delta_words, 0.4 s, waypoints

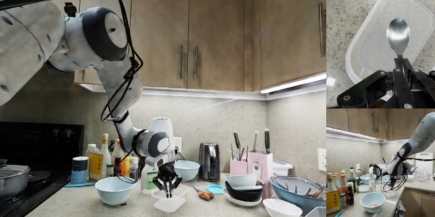R 38 318 763, 14 96 24, 99 -14 -1, 9. Camera 378, 0 -8 100, 100 -4 0

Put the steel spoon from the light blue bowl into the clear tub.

R right 3 down 17 away 5 tipright 1 close 9
